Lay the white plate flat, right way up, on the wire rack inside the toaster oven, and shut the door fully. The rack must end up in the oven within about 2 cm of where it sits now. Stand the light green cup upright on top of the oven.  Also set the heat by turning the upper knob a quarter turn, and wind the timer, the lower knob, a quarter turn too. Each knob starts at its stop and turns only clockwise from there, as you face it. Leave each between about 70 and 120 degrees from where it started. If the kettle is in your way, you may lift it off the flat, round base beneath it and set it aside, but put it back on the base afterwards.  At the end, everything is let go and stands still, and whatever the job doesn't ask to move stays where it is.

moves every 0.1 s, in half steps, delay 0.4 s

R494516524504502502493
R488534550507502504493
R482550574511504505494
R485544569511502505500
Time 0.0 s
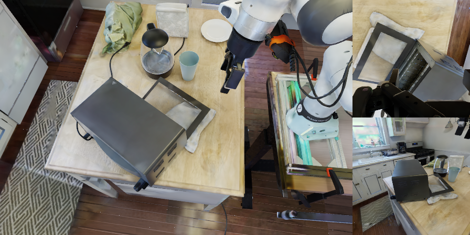C563 R532640347478597486489483402088e667578365

R487548574512502504492
R486548576512502506492
R483552586514502507494
R489544571512502506500
R488546572512502506493
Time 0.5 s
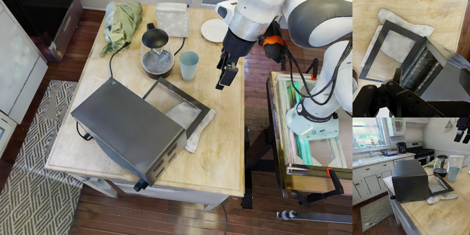C563 R530646354477597489486486402080e666578364

R486546576514500507493
R485552587515502505494
R489542571513500505500
R488544572513500505492
R486546576512500506492
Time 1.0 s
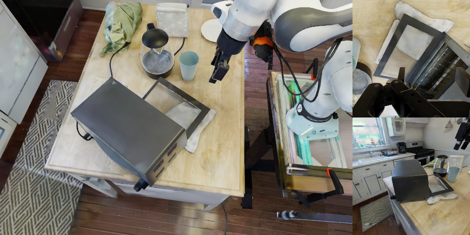C563 R528654366474597496484491402069e664577364

R486552585514502507492
R491544570512500506500
R490546571513500505493
R487546574513500505493
R486550585515502505494
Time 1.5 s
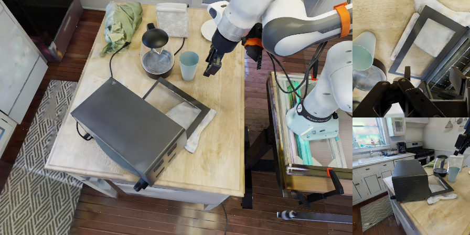C563 R525662378472596503482497402058e660576363

R490542569512500504500
R489546571512500504492
R485546573513500505493
R484550579515500505495
R490544567512500504500
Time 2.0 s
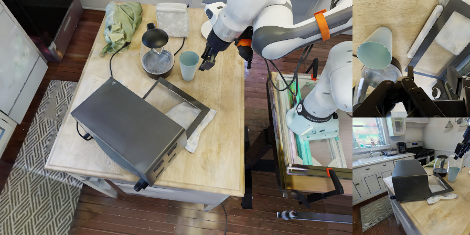C563 R522670391469595510479503402051e654575364

R489546553509500505500
R489542539507500504500
R488540532505500503500
R490536529
R492530525
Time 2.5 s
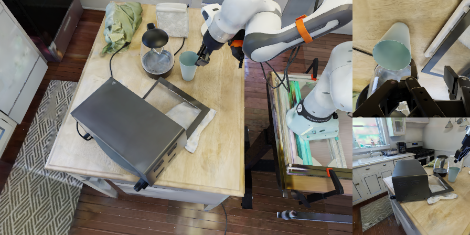C563 R519678402467593516478509403043e646574365

R493522523
R494518521
R494514521
R492514521505500503500
R491514522505500503500
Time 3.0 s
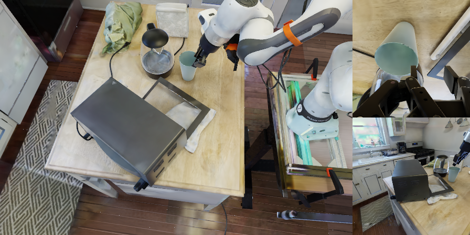C563 R517685406467593517478510403043e639574367

R493510519
R496506516
R497500514
R497498514
R498496513
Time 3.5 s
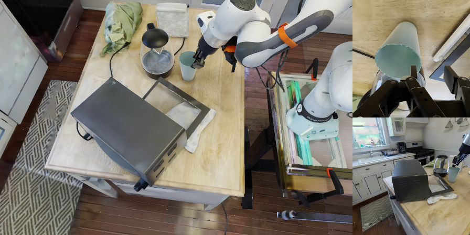C563 R516689408466593518478510403043e636574368

R498496513
R497498510
R499498506
hold
hold
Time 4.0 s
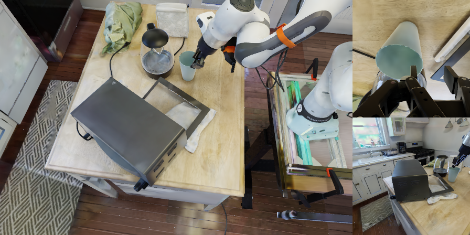C563 R516690409466592518478511403043e635574368

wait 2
R488524505
R479548510
R472568515
R469580518
R466580518
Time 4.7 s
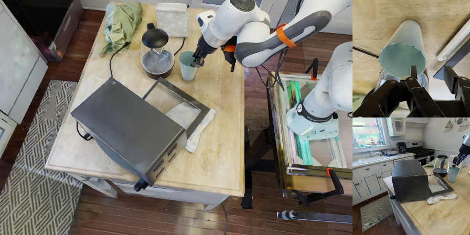C563 R516689410466592519477512403043e634574369

R466578518
R473552513500500500460
R482530509500500500460
R490510506500502500460
R495496504500502500470
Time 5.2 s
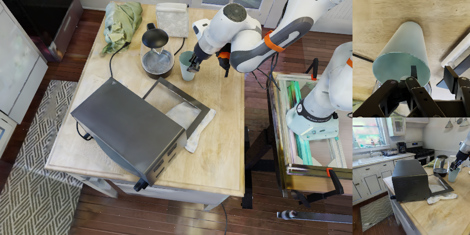C563 R512701412465592519477512403043e624576373

R498492504500500500479
R501494503500500500488
R504496502501500498495
R504496502501500498495
R504498502501500498495
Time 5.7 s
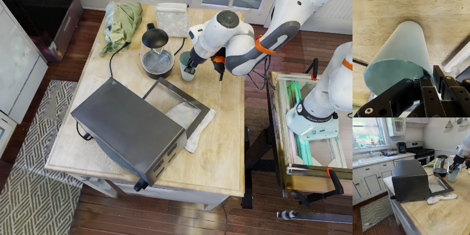C563 R509707413466592519477511403012e616578375

R504498500
R504498500
R504498497
R504498497
R504468497
R504438497
R504410497
R503394495
R505422491
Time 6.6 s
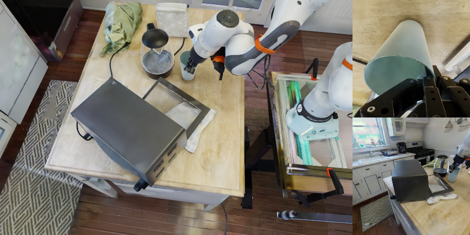C563 R509706414465592519477512403005e616578375

R505456489
R505486489
R505506489
R504510488
R503510490
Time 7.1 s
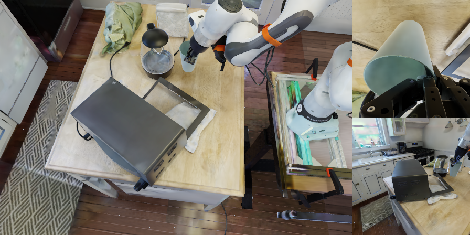C563 R509691415466592521476513404005e625575372

R501506494
hold
hold
R498500504
R498500504
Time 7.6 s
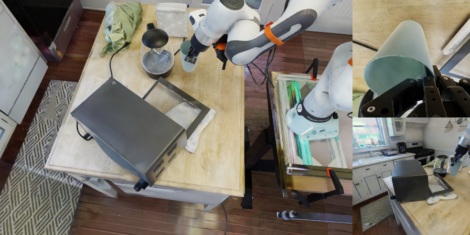C563 R509691413466592520477512403005e627575371

R498500504
R498500504
hold
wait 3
R484468469499496502495
R472434436499492502495
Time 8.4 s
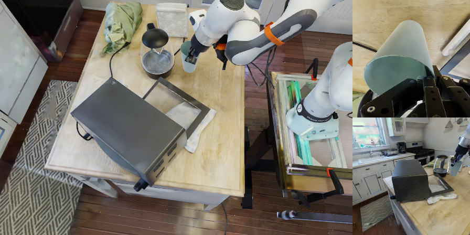C563 R510691413466592519477512403005e628575371

R463404409500488500495
R462384393500486500495
R467376389500488500495
R470376392501488498495
R472380396501490498495
R470384397499490497495
R465392392498490499495
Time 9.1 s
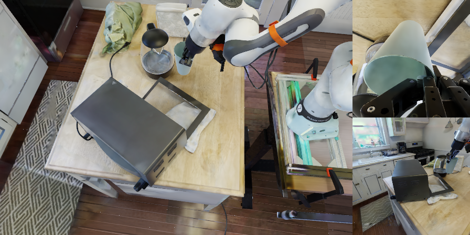C563 R503680401464592517484512402005e631574368

R462400391498492499495
R464420399499492497495
R467436407499494497495
R465450415499496497495
R470470440
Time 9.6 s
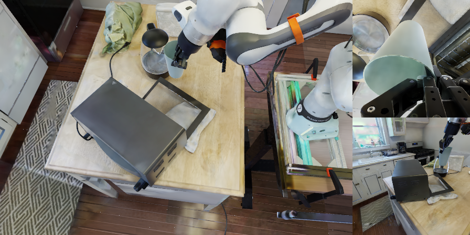C563 R497660382462592514493512401005e636574364

R467478441497500496495
R465482437497500496495
R460478424499498497495
R467482438
R467486434501500498495
